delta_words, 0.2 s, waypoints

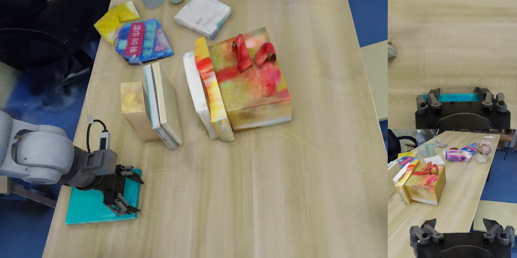R 249 450 150, -26 58 77, 95 1 31, 90. L -326 697 214, 18 98 -1, -3 0 -100, 70. Camera 710, -23 85 47, 97 26 0

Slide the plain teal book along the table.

L left 18 down 1 near 2 tipaway 0 close 1
